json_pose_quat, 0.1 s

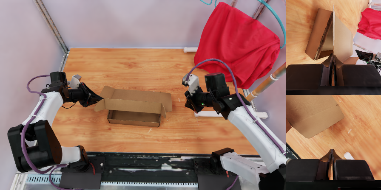R 245 -172 156, 44 54 -72, 76 -65 -2, 0. L 281 235 139, 45 -64 -62, 36 -51 78, 2. Camera -117 12 855, 51 2 -86, 2 -100 -2
{"right": {"position": [0.245, -0.172, 0.156], "rotation": [0.165, -0.844, -0.384, -0.337], "gripper": 0.000}, "left": {"position": [0.281, 0.235, 0.139], "rotation": [0.414, 0.859, 0.271, 0.132], "gripper": 0.002}}

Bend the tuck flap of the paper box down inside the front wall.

{"right": {"rotation": [0.164, -0.844, -0.384, -0.337]}, "left": {"position": [0.286, 0.244, 0.128], "rotation": [0.385, 0.870, 0.215, 0.222], "gripper": 0.000}}
